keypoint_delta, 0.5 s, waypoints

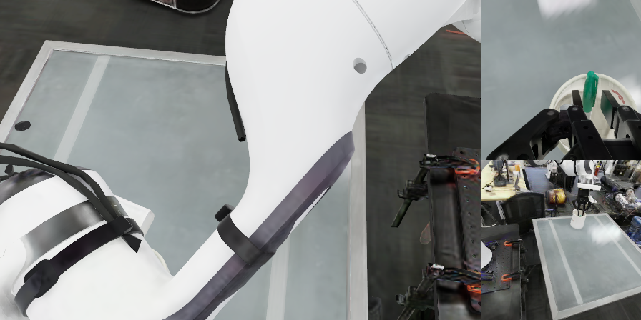R -133 612 289, 25 82 52, 90 0 -43, 27. Camera 719, 0 80 60, 100 0 0

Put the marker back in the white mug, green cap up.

R495431487451517494529516456
